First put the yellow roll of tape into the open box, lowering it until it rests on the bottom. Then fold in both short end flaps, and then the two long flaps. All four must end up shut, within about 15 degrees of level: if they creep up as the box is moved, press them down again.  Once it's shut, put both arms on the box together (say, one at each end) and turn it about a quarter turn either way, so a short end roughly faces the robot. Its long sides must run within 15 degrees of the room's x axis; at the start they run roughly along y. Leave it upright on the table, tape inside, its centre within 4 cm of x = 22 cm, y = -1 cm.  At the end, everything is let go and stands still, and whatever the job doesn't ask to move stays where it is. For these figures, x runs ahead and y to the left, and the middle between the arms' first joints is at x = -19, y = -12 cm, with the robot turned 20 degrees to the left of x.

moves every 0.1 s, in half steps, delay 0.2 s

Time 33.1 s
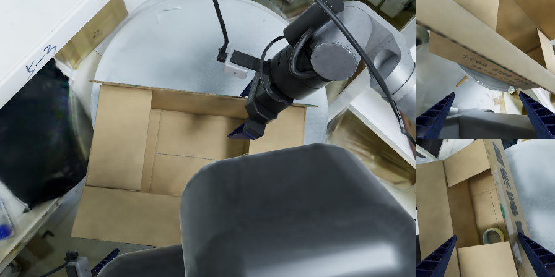C579 R514732306443580482526538589101e601680280 L465761244533556576582444506104e426662163

R494522476500502500500 L501494516
R493520476 L501494516498500498500
R493520474 L501494516
R491520476 L500492518500498498500
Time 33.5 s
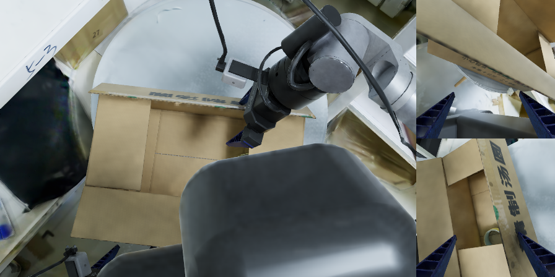C579 R514736303443581483527537589101e602681277 L466761245533556576581442507104e425663164

R493514482500502500500e496516481 L499494514
R494516489e495516483 L499486514496498497500
R496520491 L501478515493496496500
R496524491 L501472515493496496500
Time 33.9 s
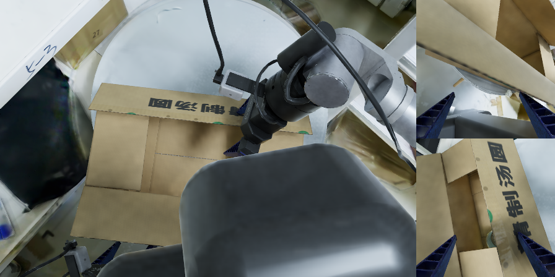C579 R513739299444581484527537589101e602684274 L466760248533557575580441509104e424662164

R496526489500502500500 L502472513492496498500
R496526489 L501472515494496499500
R496524489 L504472513495496497500
R495516493 L503474515491494496500
